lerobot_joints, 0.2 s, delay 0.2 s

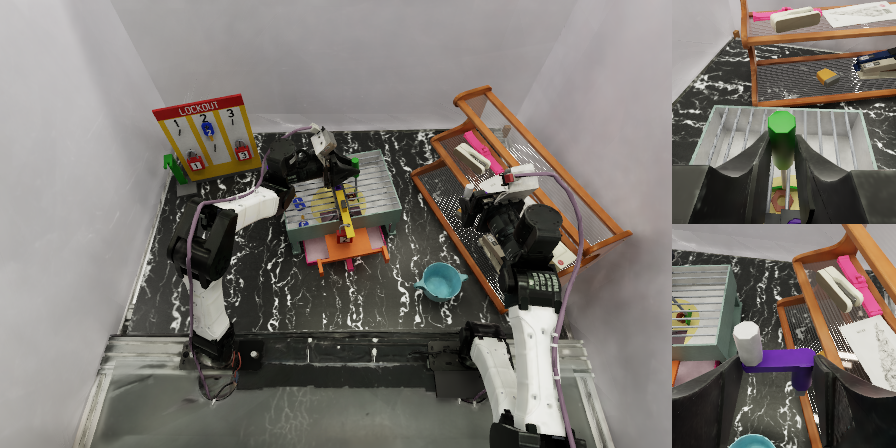R joints -6 36 46 -20 -17 -2, 269 -286 303, 97 18 -16, 18 -98 -1, 57. L joints -24 110 70 41 49 -1, 423 -26 223, 29 -96 1, -96 -29 -1, 18. Camera -192 2 962, 51 2 -86, 1 -100 -2
{"right_j1.pos": -6.4, "right_j2.pos": 35.8, "right_j3.pos": 46.2, "right_j4.pos": -19.8, "right_j5.pos": -16.6, "right_j6.pos": -1.6, "right_grip.pos": 62, "left_j1.pos": -24.0, "left_j2.pos": 109.9, "left_j3.pos": 69.8, "left_j4.pos": 40.8, "left_j5.pos": 49.5, "left_j6.pos": -0.5, "left_grip.pos": 20}

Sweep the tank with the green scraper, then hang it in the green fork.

{"right_j1.pos": -6.4, "right_j2.pos": 35.8, "right_j3.pos": 46.2, "right_j4.pos": -19.8, "right_j5.pos": -16.6, "right_j6.pos": -1.6, "right_grip.pos": 18, "left_j1.pos": -23.7, "left_j2.pos": 109.1, "left_j3.pos": 69.8, "left_j4.pos": 38.5, "left_j5.pos": 49.1, "left_j6.pos": 0.3, "left_grip.pos": 0}
